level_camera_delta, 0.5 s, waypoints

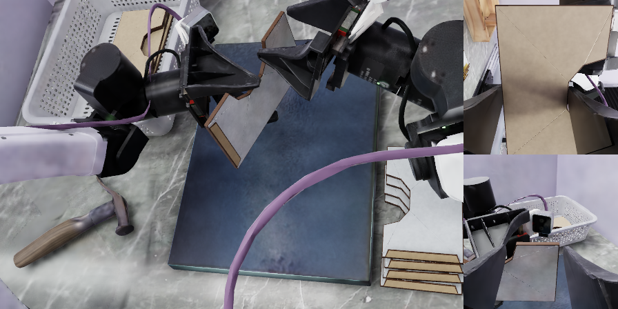R -77 442 394, -81 -26 52, 54 1 84, 61. L -124 509 360, 100 -3 2, -3 -100 4, 67. Camera 717, -26 84 47, 95 30 0

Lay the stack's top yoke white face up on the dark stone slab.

R527511484495497488501 L486500510501499504460
